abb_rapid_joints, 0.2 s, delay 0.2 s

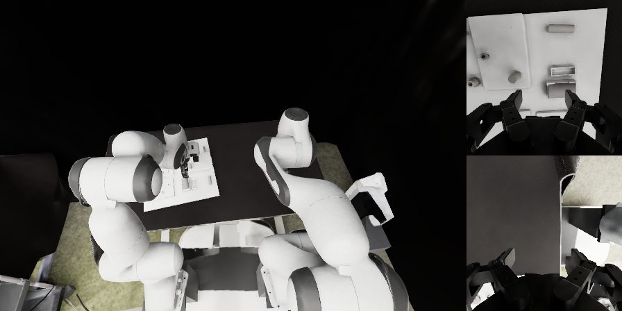R joints -1 -41 1 -155 1 112 44, 323 -249 309, -2 0 -100, -100 0 2, 85. L joints 1 10 -10 -141 4 151 27, 476 173 98, 1 0 -100, -99 -11 -1, 66. Camera -175 -33 1194, 55 -3 -83, -6 -100 -1
T_ROB_R: MoveAbsJ [-0.5,-41.3,0.6,-154.5,0.7,112.4,44.2], vmax, fine, tool0;
T_ROB_R: g_MoveTo 84.9;
T_ROB_L: MoveAbsJ [0.8,9.7,-9.6,-141.2,3.9,151.2,26.8], vmax, fine, tool0;
T_ROB_L: g_MoveTo 65.9;

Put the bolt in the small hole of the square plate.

T_ROB_L: MoveAbsJ [-1.5,26.6,-9.8,-116.3,7.3,142.2,32.3], vmax, fine, tool0;
T_ROB_L: g_MoveTo 35.5;
